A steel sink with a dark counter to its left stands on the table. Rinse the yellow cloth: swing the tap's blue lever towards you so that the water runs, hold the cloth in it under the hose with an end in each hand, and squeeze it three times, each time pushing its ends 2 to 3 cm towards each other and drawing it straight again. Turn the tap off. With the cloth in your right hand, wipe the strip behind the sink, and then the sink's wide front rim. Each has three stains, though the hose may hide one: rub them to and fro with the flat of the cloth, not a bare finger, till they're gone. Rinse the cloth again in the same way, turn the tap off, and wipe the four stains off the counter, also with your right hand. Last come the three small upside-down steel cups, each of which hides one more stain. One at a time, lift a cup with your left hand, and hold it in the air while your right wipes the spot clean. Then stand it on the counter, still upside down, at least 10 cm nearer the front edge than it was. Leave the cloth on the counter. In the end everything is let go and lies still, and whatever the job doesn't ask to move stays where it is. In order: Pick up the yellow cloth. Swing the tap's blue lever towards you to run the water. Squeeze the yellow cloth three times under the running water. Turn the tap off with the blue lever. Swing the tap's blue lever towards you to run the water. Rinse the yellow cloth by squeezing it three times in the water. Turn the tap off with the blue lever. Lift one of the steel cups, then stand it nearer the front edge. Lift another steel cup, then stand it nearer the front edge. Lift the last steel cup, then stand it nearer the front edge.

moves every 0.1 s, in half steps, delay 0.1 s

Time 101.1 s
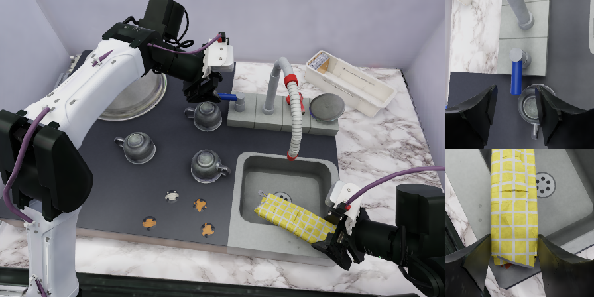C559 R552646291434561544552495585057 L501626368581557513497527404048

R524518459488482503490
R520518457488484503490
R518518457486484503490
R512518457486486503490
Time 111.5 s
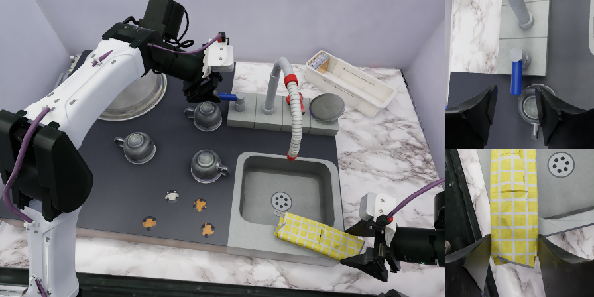C559 R563647284424560525534503594057 L501625368581557513497527404048

R487514515506500498490
R485514515
R483514517
R483514517
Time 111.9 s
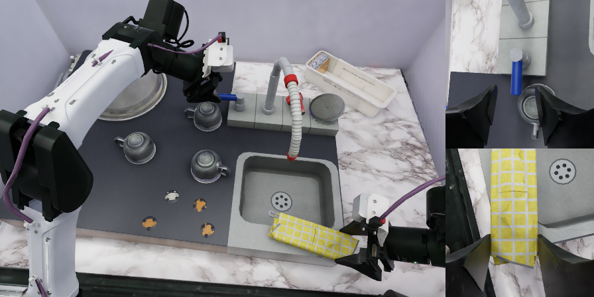C559 R560647284424560525532501595057 L501625368581557513497527404048

R481514515502502498490
R481514513
R481514513
R483514513
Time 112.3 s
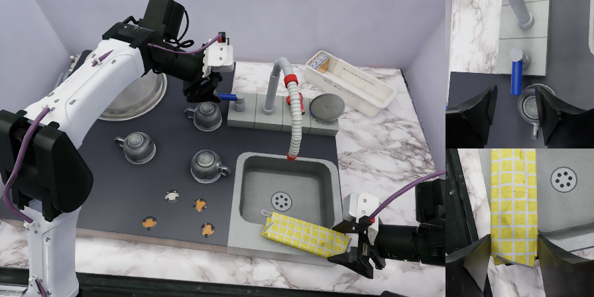C559 R556647285423559524530500595057 L501625368581557513497527404048

R485514513500504498490
R485514513
R485514513
R483514513500504496490
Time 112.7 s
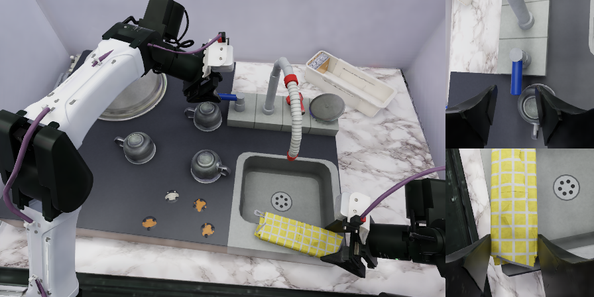C559 R553647285423559524529500596057 L501625368581557513497527404048

R483514511
R485514513500504496490
R487514513
R495516514500506498490
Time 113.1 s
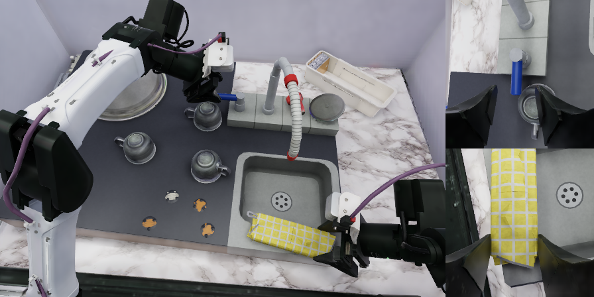C559 R549647285422559522527500596057 L501625368581557513497527404048

R503514514500506498490
R515516511500508498490
R525518511502506496490
R532518506502506496490
